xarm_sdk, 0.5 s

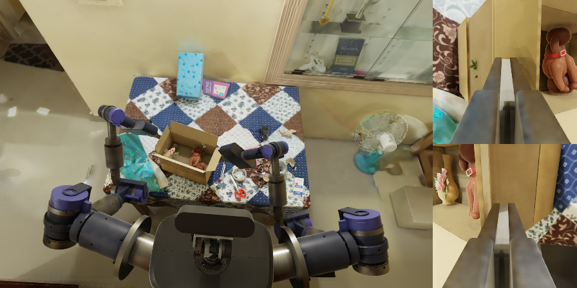R 431 -5 231, 21 60 -78, -23 -74 -63, 0. L 520 312 253, 17 -52 -84, -25 -85 47, 0. Camera -133 -1 1391, 49 2 -87, 7 -100 2
right.set_servo_cartesian([430.7, -4.6, 230.8, -140.8, -1.2, -17.8])
right.set_gripper_position(0)
left.set_servo_cartesian([519.9, 312.3, 253.2, 150.6, -15.8, -7.4])
left.set_gripper_position(0)

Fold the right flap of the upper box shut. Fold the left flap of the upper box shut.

right.set_servo_cartesian([455.5, 70.5, 240.6, -149.9, -1.9, -17.5])
left.set_servo_cartesian([505.9, 259.1, 231.9, 150.5, -16.0, -7.5])
